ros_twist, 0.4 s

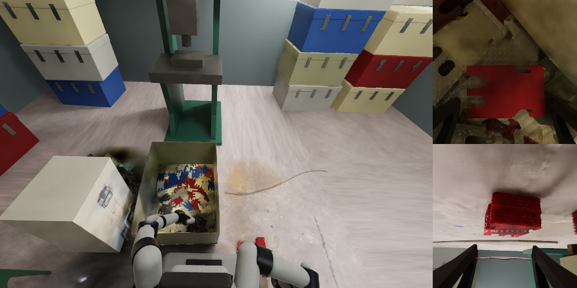R 241 -372 66, 71 0 -70, 0 100 0, 53. L 347 48 64, -20 -38 -90, -81 59 -7, 89. Camera -45 -35 1349, 69 -1 -72, 2 -100 3

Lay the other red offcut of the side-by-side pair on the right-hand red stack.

right_twist: {linear: {x: 0.002, y: -0.002, z: -0.010}, angular: {x: -0.01, y: -0.03, z: 0.00}}
right_gripper: {position: 0.043}
left_twist: {linear: {x: 0.001, y: -0.002, z: -0.004}, angular: {x: 0.03, y: -0.02, z: 0.02}}
left_gripper: {position: 0.090}
